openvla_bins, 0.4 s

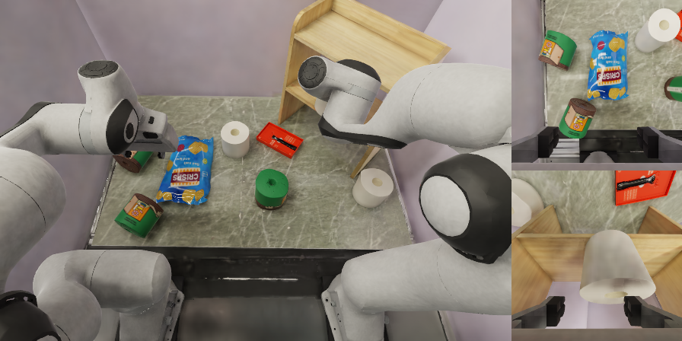R 260 -244 858, 48 -10 87, -72 -61 33, 60. L -305 -45 758, -4 52 86, 100 3 3, 78. Camera 952, 3 -51 -86

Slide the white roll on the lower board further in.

99 153 167 147 143 119 196 128 128 128 128 128 128 255
